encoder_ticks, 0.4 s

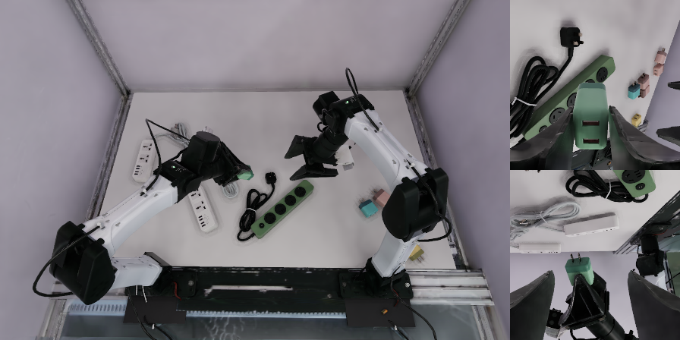R joints 23 102 96 -82 -26 105, 279 -76 203, -12 41 -90, -99 -16 6, 66. L joints -32 74 54 -22 5 -64, 282 73 177, 58 -47 -67, 25 -68 69, 26. Camera -152 10 945, 49 3 -87, 1 -100 -3
2306,3208,3138,1117,1757,3246,66,1678,2890,2659,1793,2103,1320,26

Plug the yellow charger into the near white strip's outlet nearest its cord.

2226,3065,2963,1116,1828,3300,66,1743,2845,2655,1652,2096,1409,0
